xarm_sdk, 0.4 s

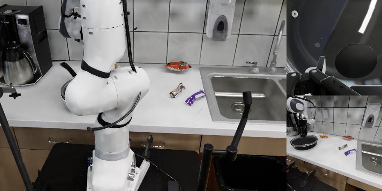R 452 181 309, -5 15 -99, -93 -37 -1, 87. Camera -715 -143 950, 85 5 -52, 7 -100 1
arm.set_servo_cartesian([452.5, 180.8, 308.7, -179.7, 9.1, -68.2])
arm.set_gripper_position(847)

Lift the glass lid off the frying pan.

arm.set_servo_cartesian([452.2, 180.5, 308.3, -179.7, 9.1, -68.2])
arm.set_gripper_position(463)
